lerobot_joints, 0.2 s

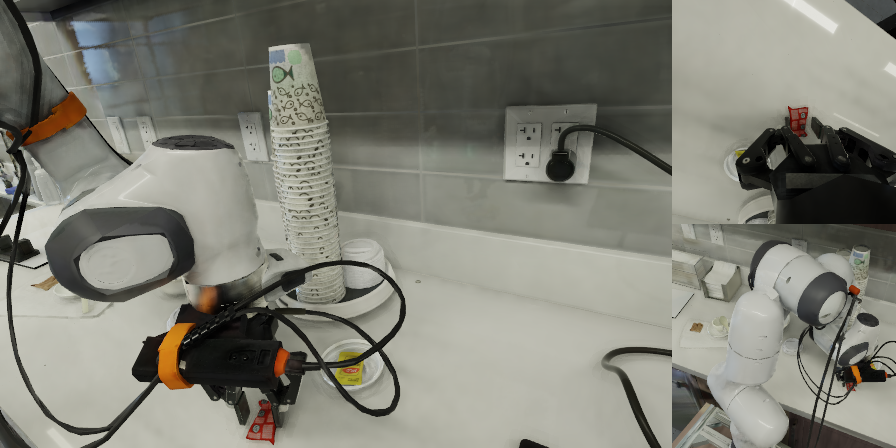R joints -20 13 -2 -149 3 162 -56, 404 -166 19, 0 0 -100, -53 85 0, 45. Camera 215 -515 423, 67 64 -39, 65 -75 -11
{"j1.pos": -20.3, "j2.pos": 12.8, "j3.pos": -1.9, "j4.pos": -148.8, "j5.pos": 3.3, "j6.pos": 162.0, "j7.pos": -56.4, "grip.pos": 50}

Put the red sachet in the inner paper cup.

{"j1.pos": -20.3, "j2.pos": 14.2, "j3.pos": -1.9, "j4.pos": -147.8, "j5.pos": 3.4, "j6.pos": 162.2, "j7.pos": -56.5, "grip.pos": 50}
